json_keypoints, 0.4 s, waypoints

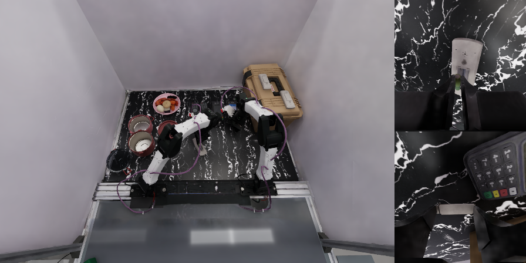R 395 -240 32, 10 17 -98, 88 -48 0, 61. L 275 25 54, 14 34 -93, 45 -86 -25, 9. Camera -179 32 952, 50 0 -86, -1 -100 0
{"right": {"points": [382.9, -261.3, 149.2, 359.4, -220.8, 31.5, 430.5, -260.0, 31.9]}, "left": {"points": [258.6, -16.8, 165.4, 281.7, 11.9, 50.2, 268.5, 37.1, 57.6]}}

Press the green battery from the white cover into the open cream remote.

{"right": {"points": [382.7, -261.3, 149.2, 361.8, -222.1, 31.5, 428.2, -258.7, 31.9]}, "left": {"points": [256.1, -15.5, 150.5, 276.6, 17.0, 36.4, 267.7, 34.1, 41.5]}}
